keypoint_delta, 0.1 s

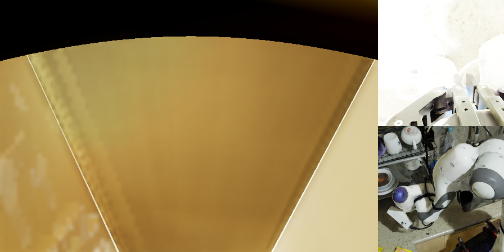R -24 1246 606, -32 92 25, -89 -19 -42, 13. Camera 1510, 0 64 77, 100 0 0

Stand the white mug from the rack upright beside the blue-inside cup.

R514517463466469543491476551
